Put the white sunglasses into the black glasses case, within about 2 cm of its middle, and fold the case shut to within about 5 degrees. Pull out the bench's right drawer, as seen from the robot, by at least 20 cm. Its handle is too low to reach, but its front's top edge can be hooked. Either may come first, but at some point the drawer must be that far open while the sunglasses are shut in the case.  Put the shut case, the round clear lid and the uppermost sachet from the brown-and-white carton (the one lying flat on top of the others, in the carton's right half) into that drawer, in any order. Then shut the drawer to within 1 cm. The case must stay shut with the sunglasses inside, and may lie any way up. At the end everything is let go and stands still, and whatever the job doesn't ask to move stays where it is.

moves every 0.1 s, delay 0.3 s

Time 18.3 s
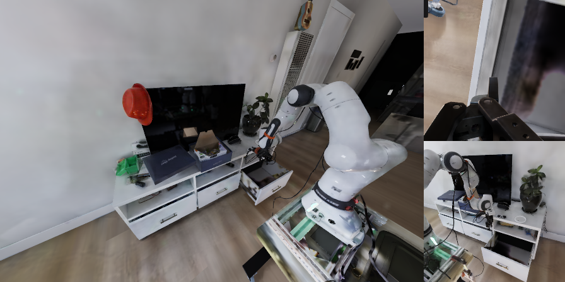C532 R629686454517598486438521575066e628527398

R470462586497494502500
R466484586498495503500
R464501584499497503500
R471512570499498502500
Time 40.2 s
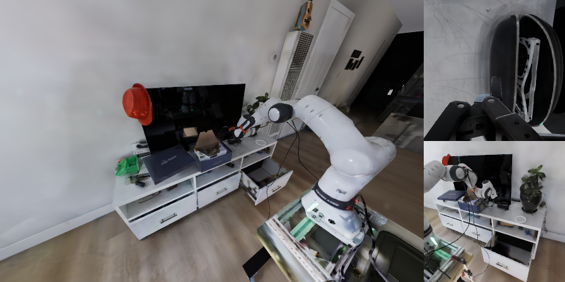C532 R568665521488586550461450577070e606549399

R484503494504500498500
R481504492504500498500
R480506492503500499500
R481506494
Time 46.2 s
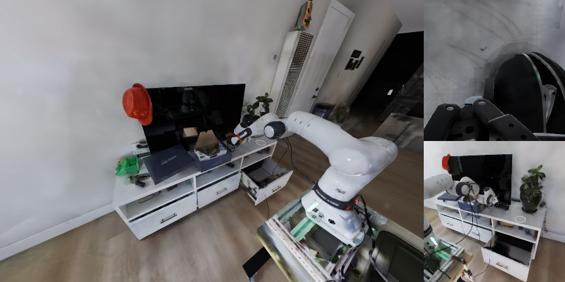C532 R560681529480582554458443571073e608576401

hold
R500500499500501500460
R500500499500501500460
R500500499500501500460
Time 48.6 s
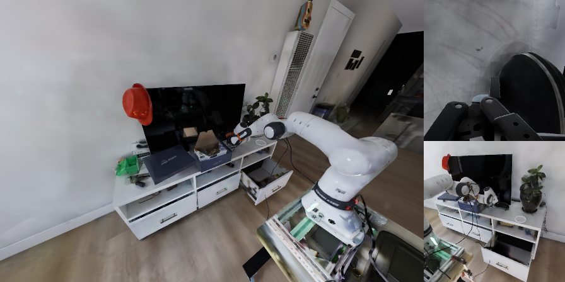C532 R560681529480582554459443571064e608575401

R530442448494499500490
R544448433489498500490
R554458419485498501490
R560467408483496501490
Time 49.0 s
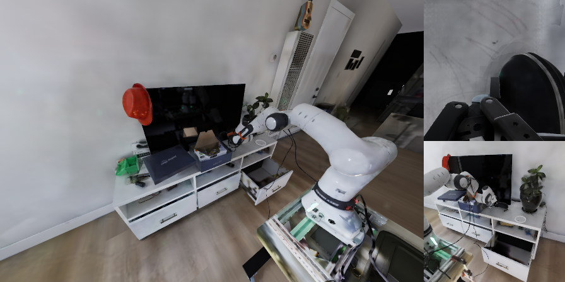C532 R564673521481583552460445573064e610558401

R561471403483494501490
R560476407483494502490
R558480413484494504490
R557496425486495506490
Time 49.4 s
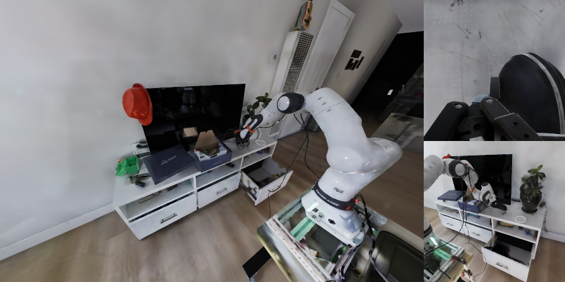C532 R582668500481591538463458583064e621535399

R556512436488496508490
R550534453491497509490
R543549468494498511490
R534563485497500512490
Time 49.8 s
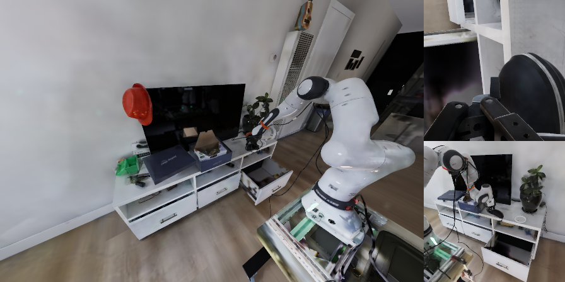C532 R602671475477595519464473590063e640525397

R527573497499501514490
R525578507501502514490
R525581515502503514490
R527583519503503514490
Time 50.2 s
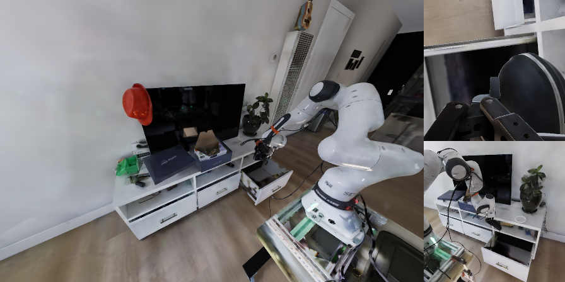C532 R617689459469595507468482593063e659535398

R529584520503503514490
R525580521504503512490
R521576523505502510490
R512571524506501507490
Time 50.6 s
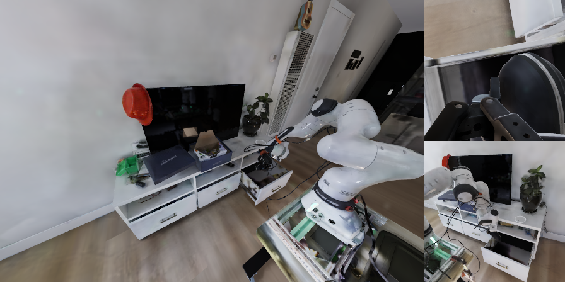C532 R625715453457590504474484595063e673559399

R506566524507500504490
R503553525507500502490
R503541525507499500490
R504529524507499499490e482534496
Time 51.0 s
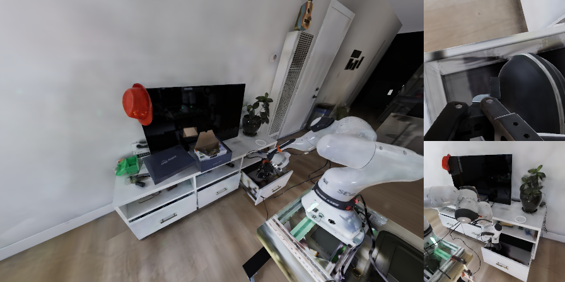C532 R629738451450587503479484596063e678582395

R505521524506498499490
R505516522506499499490
R507514520505499499490
R508515517505499499490
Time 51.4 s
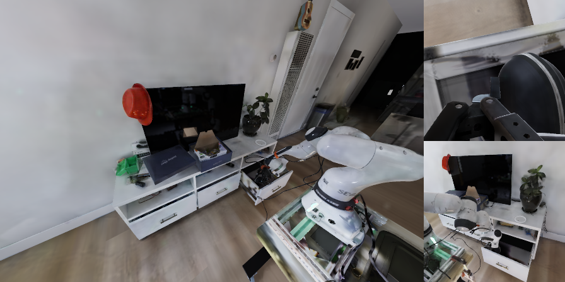C532 R627750450449586505479482596063e674595393

R508515516505498498490
R508513517505497497490
R506510519505497497490
R506508519505497498490
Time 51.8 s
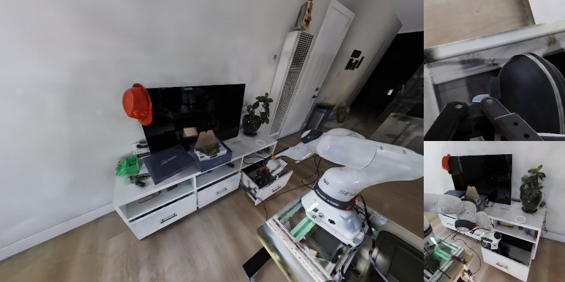C532 R626755449448585506481482597063e668598394

R507506519506497498490
R508506519506497498490
R507505518505497499490
R507503519505497499490
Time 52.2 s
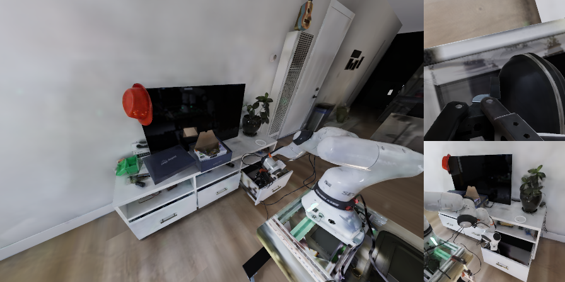C532 R625759448449586505481482597063e660599396

R506500520505497498490
R505497521506497498490
R504496519505497499490
R506496517505497500490
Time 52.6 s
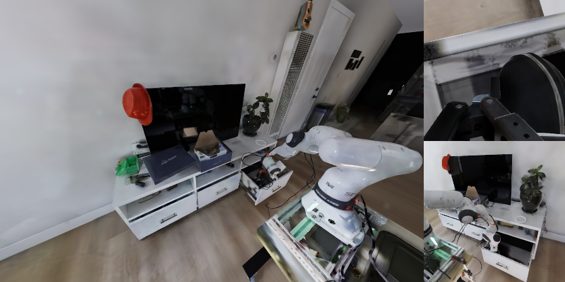C532 R626761448449586506481482597063e652600398

R507496516505497500490
R505497514504498500490
R502499509
R500500504
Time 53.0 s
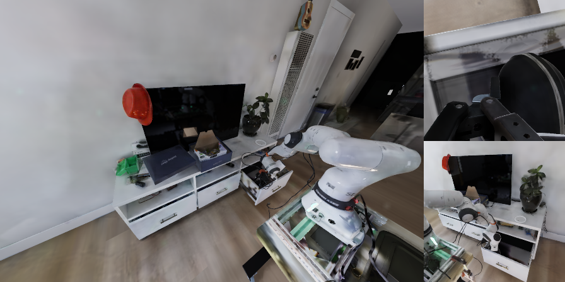C532 R627761451450586507479480596063e649600399

hold
R499501499
R499501499
hold
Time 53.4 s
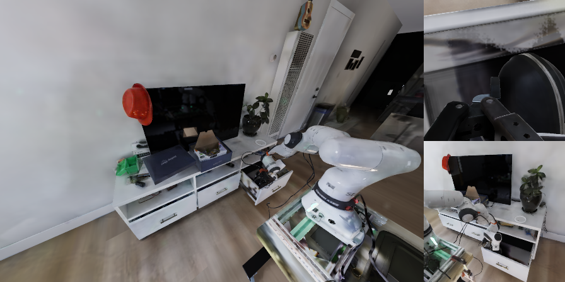C532 R627760453450586508478478595063e649601398

hold
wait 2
R500499500500500500514
R499499500500500500512
R499499500500500500512
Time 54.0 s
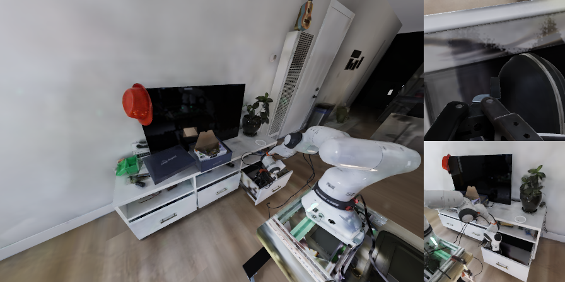C532 R627761453450586508478478595063e649601398

R499499500500500500505
hold
hold
hold
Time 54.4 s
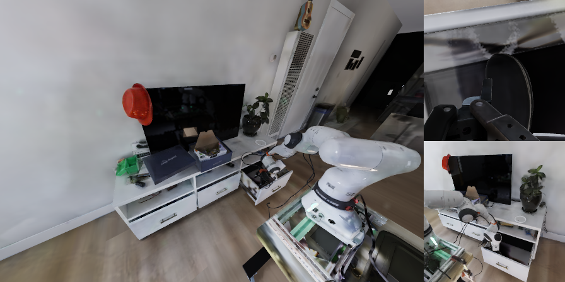C532 R627761453450586508478478595075e649601398

hold
hold
hold
hold
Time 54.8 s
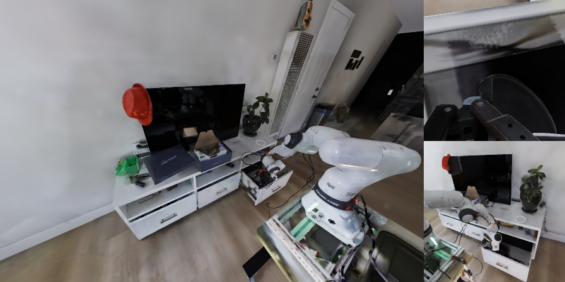C532 R627760453449586508478478595075e649601398

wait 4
R502490501500498497500
R502480502501497494500
R504460505502492488500
R504442506502489483500
R506422508503484479466
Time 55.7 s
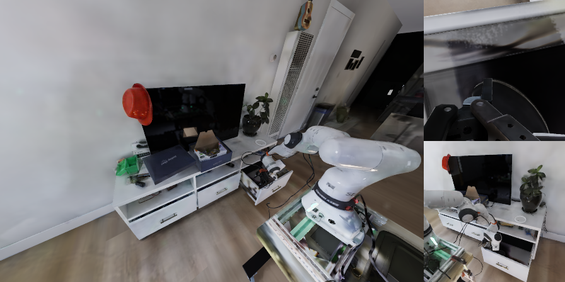C532 R627759454450586509477477595075e648598400

R509407508504480477466
R517400508507475477469
R525399508509471477479
R531400509511468479488e487404498
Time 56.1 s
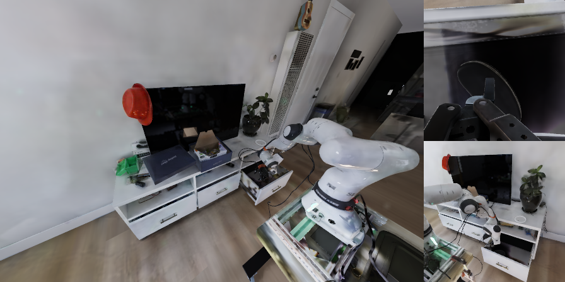C532 R628743461465593510462476589062e644581405

R534403510512467480500
R533405512513466481500
R531406514514466482500
R528407516515466482500
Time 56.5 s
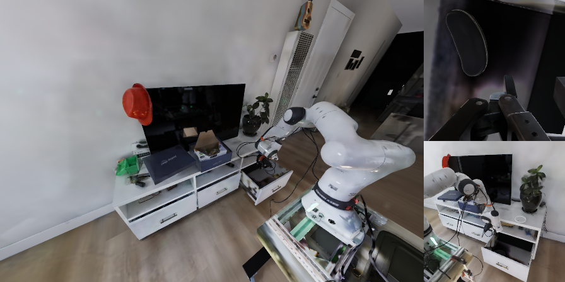C532 R633714470482597515433476570040e639556407

R527408518515466483500
R521415528516466484500
R516423537517466485500
R504445554518469486500
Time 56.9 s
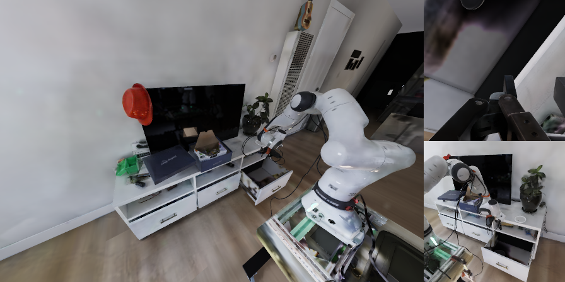C532 R642688478493596527410482540040e640537402

R495465567519472488500
R488486572518477490500
R485501576517481492500
R489510565514486495500
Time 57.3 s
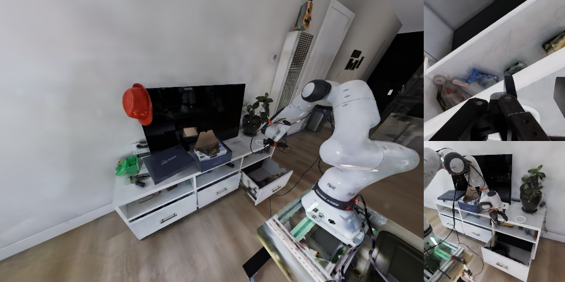C532 R645667492495591542401492506040e645528398

R493513555512490496500
R499511538508494498500
R502507527506497498500
R503503519505499499500
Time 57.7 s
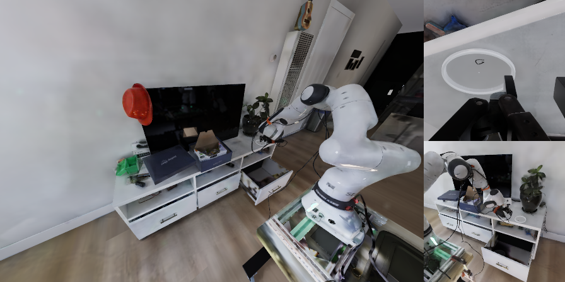C532 R639666509492585552401498488040e648534401

R502501515504499499500
R502501512504499499500
R502501511503499499500
R502502508
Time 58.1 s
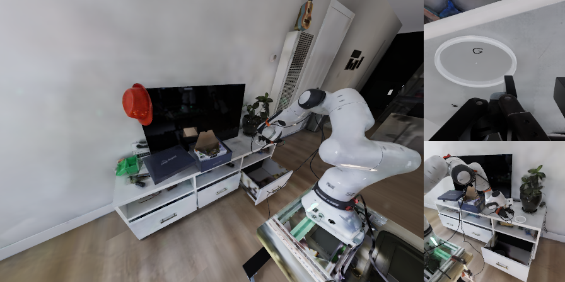C532 R639667512492584554401499486040e648539403

R502502506
R501501503
hold
hold
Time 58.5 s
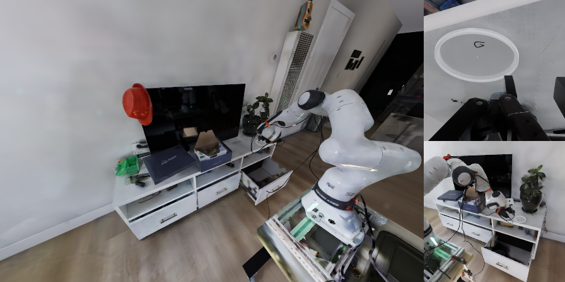C532 R640668515492583556401500486040e649540403

hold
hold
hold
hold
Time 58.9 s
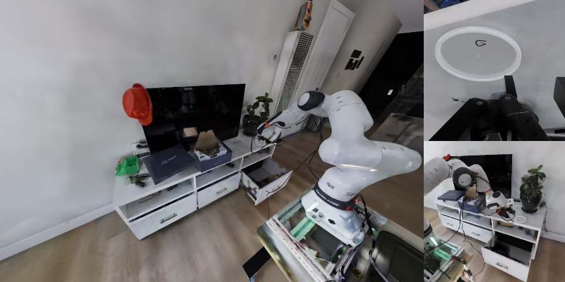C532 R640668516492582556401500486040e648542404

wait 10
R500504508
R499508518
R499514531
R498521542
R496529545
R495533543
R495528533
R496529526
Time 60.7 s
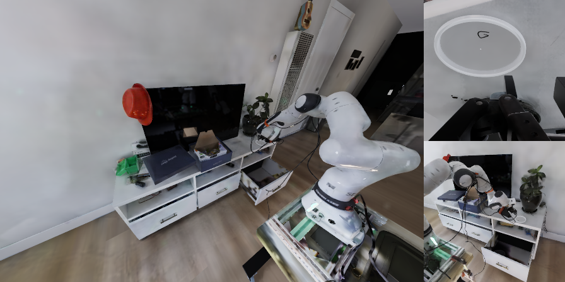C532 R640670523492583555401501484040e646547405

R497528520
R498524516
R498523513
R497521512
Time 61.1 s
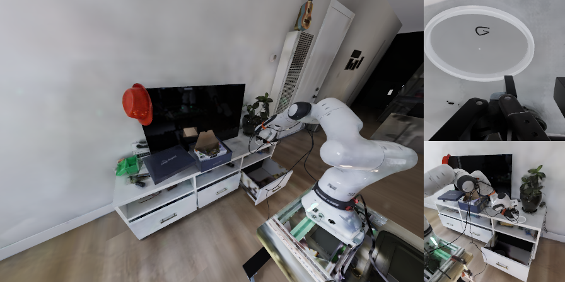C532 R639676528492583556401501484040e643555407

R497519510
R496516509
R496514508
R496512507
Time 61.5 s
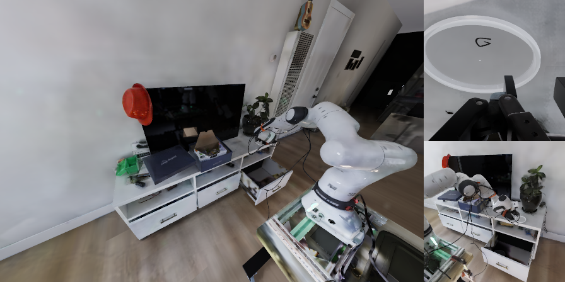C532 R640681530492582556401501485040e642562407

R497512506
R497512506
R497512505
R497513505
